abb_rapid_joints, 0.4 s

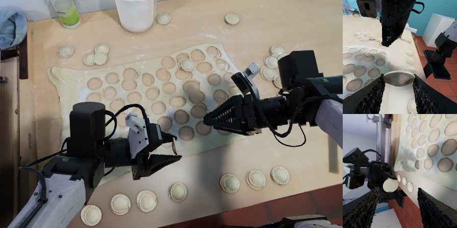R joints -7 82 55 -54 -65 0, 268 -108 174, 18 89 -43, 8 -45 -89, 63. L joints -18 83 40 -6 67 37, 236 -12 150, -5 -96 -29, -99 1 16, 45. Camera 94 23 696, 37 -8 -92, -21 -98 0
T_ROB_R: MoveAbsJ [-7.1,81.9,54.9,-54.3,-64.5,-0.3], vmax, fine, tool0;
T_ROB_R: g_MoveTo 62.9;
T_ROB_L: MoveAbsJ [-18.0,83.5,40.4,-5.7,67.1,37.0], vmax, fine, tool0;
T_ROB_L: g_MoveTo 44.6;

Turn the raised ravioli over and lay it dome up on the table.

T_ROB_R: MoveAbsJ [-19.8,77.5,74.1,-82.4,-22.0,-24.4], vmax, fine, tool0;
T_ROB_R: g_MoveTo 63.0;
T_ROB_L: MoveAbsJ [-37.8,96.2,67.3,-50.9,34.1,17.8], vmax, fine, tool0;
T_ROB_L: g_MoveTo 41.5;
